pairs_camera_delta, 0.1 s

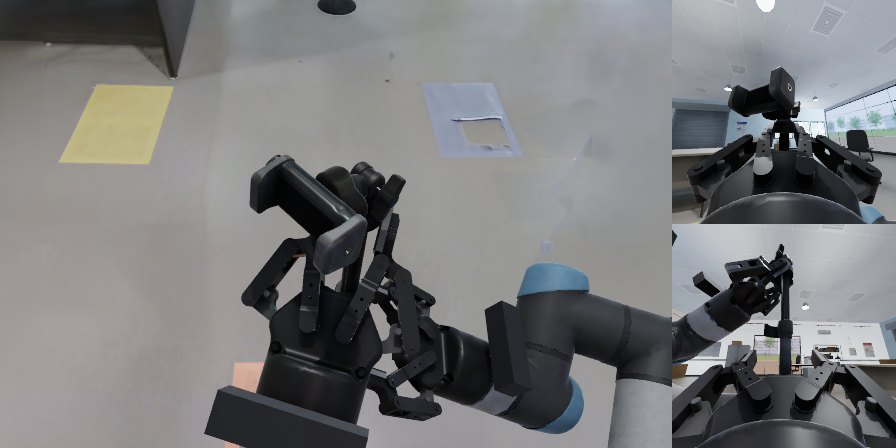R 20 103 515, -84 -39 -37, 8 -76 64, 85. L 17 -1 388, 27 -95 17, 96 25 -13, 31. Camera 1242, 4 -64 -76

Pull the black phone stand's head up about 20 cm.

R: position x=-17 y=-24 z=-39 rotation rx=-1.3 ry=+11.7 rz=+13.0 grip=-2 | L: position x=+4 y=-54 z=-64 rotation rx=+0.0 ry=+0.2 rz=+0.2 grip=-31
